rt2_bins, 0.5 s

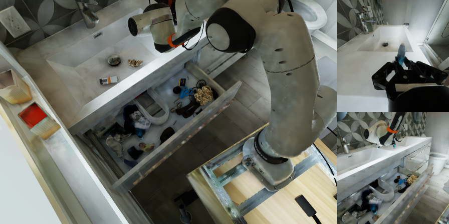R 714 -59 46, 26 -89 -38, -96 -28 -2, 27. Camera -33 451 789, 39 -22 -89, -49 -87 0

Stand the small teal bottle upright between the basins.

0 128 128 127 128 129 128 253
